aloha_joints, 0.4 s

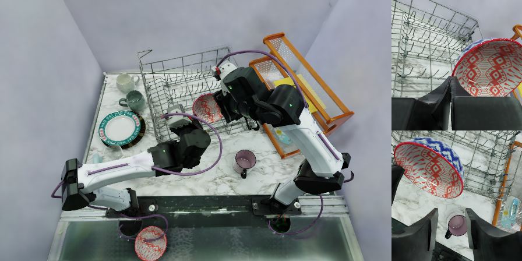R joints 55 91 127 -80 23 8, 241 -72 389, 69 31 -66, 53 -83 17, 40. L joints -73 73 65 -10 -74 -49, 247 39 331, 100 3 -8, 7 -86 51, 2. Camera -166 43 956, 50 -1 -87, -2 -100 1
[-1.274, 1.279, 1.127, -0.167, -1.296, -0.848, 0.03, 0.957, 1.593, 2.213, -1.400, 0.409, 0.136, 0.44]

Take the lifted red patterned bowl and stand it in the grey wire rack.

[-1.275, 1.274, 1.126, -0.170, -1.285, -0.844, 0.00, 0.981, 1.326, 1.750, -0.986, 0.512, 0.012, 0.44]
